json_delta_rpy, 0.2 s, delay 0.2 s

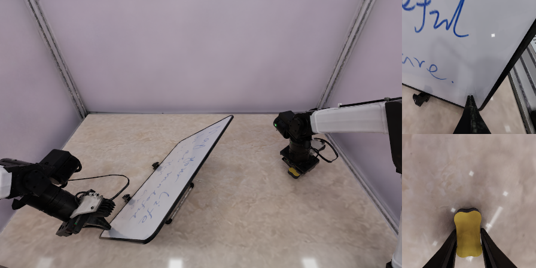R 382 -335 18, 15 -30 -94, -87 -50 2, 37. L 159 249 64, -7 -65 -76, -99 13 -2, 0. Camera -86 2 583, 76 0 -65, 0 -100 -1

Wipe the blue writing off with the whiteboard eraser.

{"right": {"position": {"x": -11.0, "y": -1.2, "z": 45.7}, "rotation": {"roll": -2.8, "pitch": -5.8, "yaw": 9.0}, "grip": 0.00}, "left": {"position": {"x": -7.2, "y": -8.9, "z": 2.2}, "rotation": {"roll": 0.2, "pitch": 0.3, "yaw": -0.3}}}
